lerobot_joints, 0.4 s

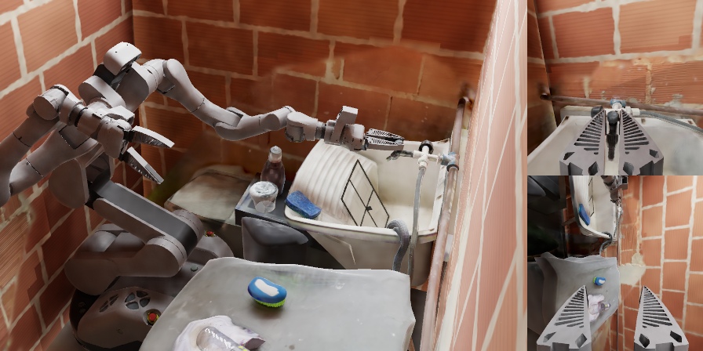R joints -99 -46 124 -167 28 -38 70, 328 -344 292, 94 -2 -35, 35 -3 94, 119. L joints 10 15 23 -91 -31 36 35, 863 202 150, 99 14 -7, 14 -99 -3, 30. Camera 983 -1406 1088, -28 78 -56, 94 34 0
{"right_j1.pos": -99.5, "right_j2.pos": -46.1, "right_j3.pos": 124.1, "right_j4.pos": -167.5, "right_j5.pos": 28.0, "right_j6.pos": -37.5, "right_j7.pos": 70.0, "right_grip.pos": 99, "left_j1.pos": 10.2, "left_j2.pos": 15.0, "left_j3.pos": 22.6, "left_j4.pos": -91.3, "left_j5.pos": -31.3, "left_j6.pos": 36.5, "left_j7.pos": 35.3, "left_grip.pos": 25}

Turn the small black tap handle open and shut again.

{"right_j1.pos": -99.5, "right_j2.pos": -46.1, "right_j3.pos": 124.1, "right_j4.pos": -167.5, "right_j5.pos": 28.0, "right_j6.pos": -37.5, "right_j7.pos": 70.0, "right_grip.pos": 99, "left_j1.pos": 5.2, "left_j2.pos": 1.7, "left_j3.pos": 24.6, "left_j4.pos": -77.8, "left_j5.pos": -25.3, "left_j6.pos": 29.9, "left_j7.pos": 51.7, "left_grip.pos": 24}
